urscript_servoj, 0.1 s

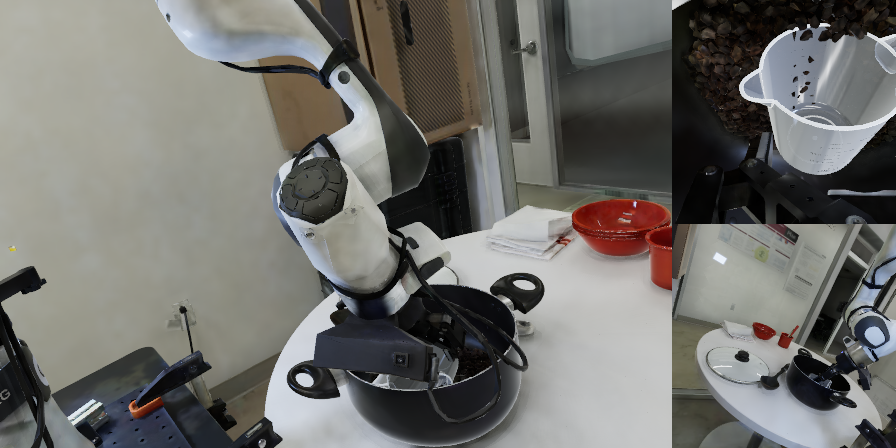R joints 24 39 -31 -137 125 145 -142, 459 -80 67, 42 19 -89, -40 92 0, 84. Camera 93 -501 469, 52 79 -32, 76 -60 -23
servoj([0.4107, 0.6863, -0.5343, -2.3904, 2.1771, 2.5380, -2.4813])
rq_move(1)

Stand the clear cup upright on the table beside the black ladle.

servoj([0.3976, 0.7608, -0.5194, -2.3375, 2.2034, 2.5291, -2.4798])
rq_move(0)
